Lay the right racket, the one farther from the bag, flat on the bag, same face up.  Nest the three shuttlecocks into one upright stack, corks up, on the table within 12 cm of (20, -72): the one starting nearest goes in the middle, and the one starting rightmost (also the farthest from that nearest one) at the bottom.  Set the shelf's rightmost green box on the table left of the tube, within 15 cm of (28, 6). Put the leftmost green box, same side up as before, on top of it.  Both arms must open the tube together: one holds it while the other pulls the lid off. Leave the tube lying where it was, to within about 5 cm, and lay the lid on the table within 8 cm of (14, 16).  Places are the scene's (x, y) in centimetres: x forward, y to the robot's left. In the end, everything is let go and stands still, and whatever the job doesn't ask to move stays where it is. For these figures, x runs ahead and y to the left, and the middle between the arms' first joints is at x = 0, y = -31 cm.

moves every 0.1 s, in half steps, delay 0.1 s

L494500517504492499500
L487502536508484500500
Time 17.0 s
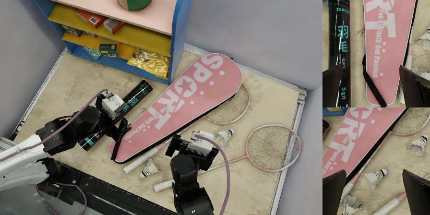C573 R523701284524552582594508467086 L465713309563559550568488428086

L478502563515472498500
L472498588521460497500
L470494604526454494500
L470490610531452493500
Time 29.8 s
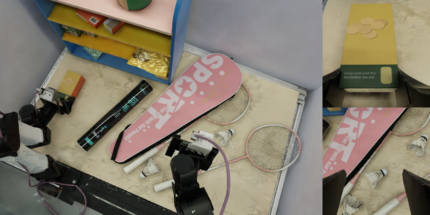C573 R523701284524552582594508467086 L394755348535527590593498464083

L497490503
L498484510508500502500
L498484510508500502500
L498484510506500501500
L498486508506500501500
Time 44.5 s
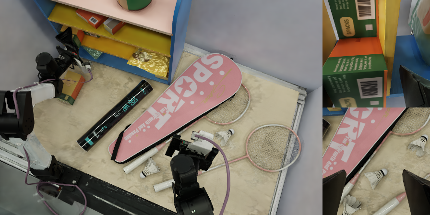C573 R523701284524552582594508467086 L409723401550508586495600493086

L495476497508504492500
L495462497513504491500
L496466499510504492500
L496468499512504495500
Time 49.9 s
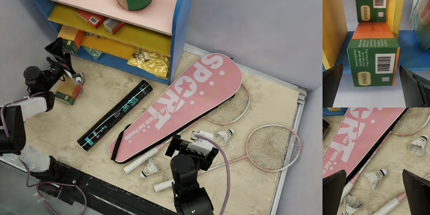C573 R523701284524552582594508467086 L404718386552505585500600495086

L500506500
L500506500
L500506500
L500506502
L500504502
L500504502
L500504502
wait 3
L498504493
L494506484
L493506478
L492500475
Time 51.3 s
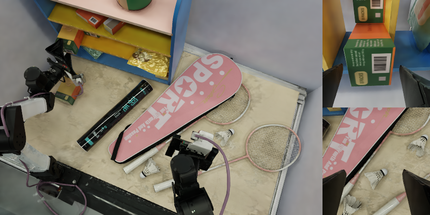C573 R523701284524552582594508467086 L404721385552507585500600492086

L491486479504500501500
L492480482
L493482480
L495488480502502500500
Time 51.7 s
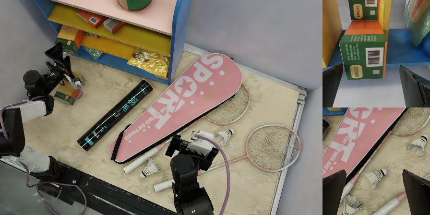C573 R523701284524552582594508467086 L402721382551508586500600491086

L496486484
L499484489
L500490494
L500496494
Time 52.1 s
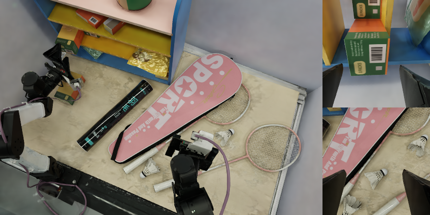C573 R523701284524552582594508467086 L402719381551507586500600492086

L500498494
L500498494
L499498496
hold
hold
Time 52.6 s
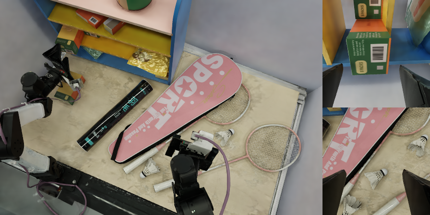C573 R523701284524552582594508467086 L402719380552506585500600493086

hold
hold
hold
hold
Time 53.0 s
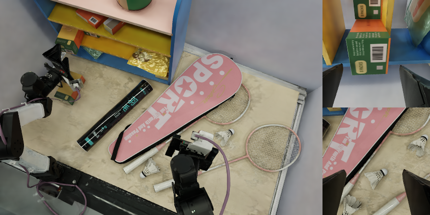C573 R523701284524552582594508467086 L402719380552507585500600492086

hold
L495500488497490503500
L489500477492482506500
L488494472487468511500
L486486480482460514500
L494492490480460514500
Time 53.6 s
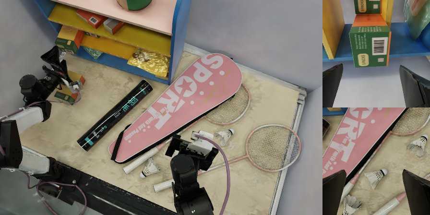C573 R523701284524552582594508467086 L401716376544510589498599490086

L489508495477462511500
L483518504465462467500
L481510510459462424500
L486496513457460384500
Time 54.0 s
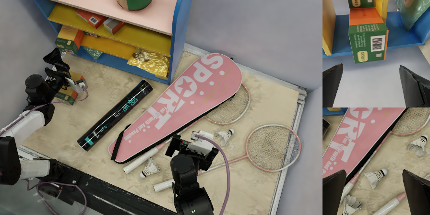C573 R523701284524552582594508467086 L400719374531522592506597475086

L495486513456460361500
L497484512455458349500
L500488510453460342500
L502486509453460340500
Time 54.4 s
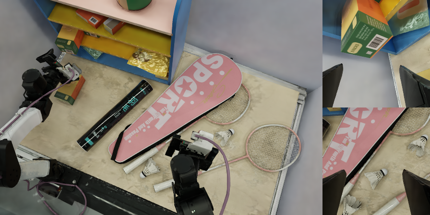C573 R523701284524552582594508467086 L399718374527524593566566464086

L510484509454462338500
L518484517466474380500
L522484526478484422500
L523488532488494458500
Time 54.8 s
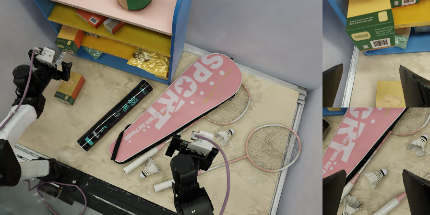C573 R523701284524552582594508467086 L399717374526524594595510471086

L519496532491498477500
L517498531495500486500
L515496532496500491500
L514492536498500493500
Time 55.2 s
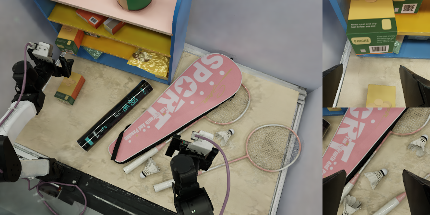C573 R523701284524552582594508467086 L400718377526526593596502473086

L514492534
L514492528
L515492522
L514492520
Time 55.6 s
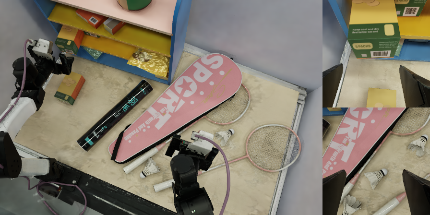C573 R523701284524552582594508467086 L400718379526527593596501473086

L514492520
L514490520
L514490520
L510492517
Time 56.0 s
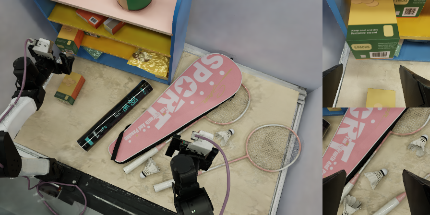C573 R523701284524552582594508467086 L401718380527527592596500472086

L504494509
L499496506
L497496503
L497496503
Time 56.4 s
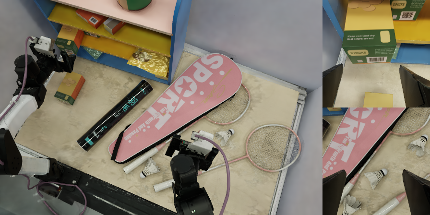C573 R523701284524552582594508467086 L402717381528527592596499472086

L497496503
L500496502
L500496502
hold
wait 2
